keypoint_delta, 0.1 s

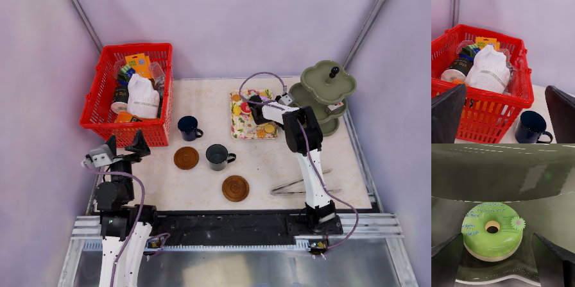R 314 913 657, 90 21 38, 39 -4 -92, 74. L -298 608 375, -15 -31 94, 97 -25 8, 86. Camera 954, -3 87 49, 100 4 0

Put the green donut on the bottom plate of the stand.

R471486482503497495499496503 L500500500
